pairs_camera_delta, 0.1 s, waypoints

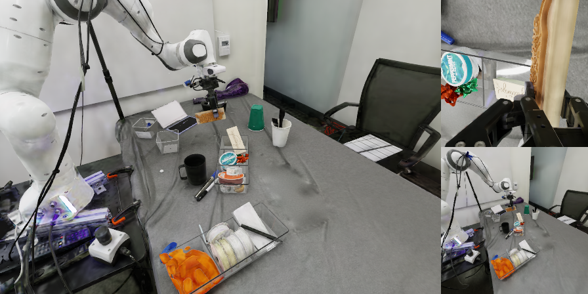R -20 -152 1034, 19 93 33, 6 -34 94, 25. Camera 626, -6 -82 -57

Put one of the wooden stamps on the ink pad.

position x=-70 y=-50 z=+62 rotation rx=+18.7 ry=-22.5 rz=-0.6 grip=-25
